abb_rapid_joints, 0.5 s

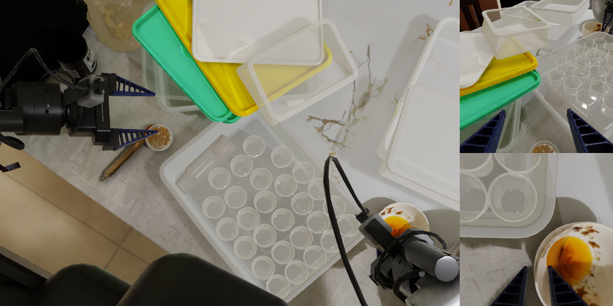R joints -76 -86 98 -121 -68 37 -97, 332 -257 44, 23 25 -94, 93 -34 14, 24. L joints -7 96 -43 -108 19 -36 50, 345 235 162, 50 -80 -34, -85 -52 -1, 69. Camera 147 -19 1065, 21 10 -97, 44 -90 0
T_ROB_R: MoveAbsJ [-75.6,-85.9,97.6,-121.1,-67.9,37.1,-97.2], vmax, fine, tool0;
T_ROB_R: g_MoveTo 23.7;
T_ROB_L: MoveAbsJ [-7.0,96.0,-43.1,-108.4,18.6,-36.3,50.3], vmax, fine, tool0;
T_ROB_L: g_MoveTo 69.1;

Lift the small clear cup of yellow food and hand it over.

T_ROB_R: g_MoveTo 25.2;
T_ROB_L: MoveAbsJ [-7.7,96.4,-44.9,-107.7,17.3,-38.8,49.1], vmax, fine, tool0;
T_ROB_L: g_MoveTo 70.2;
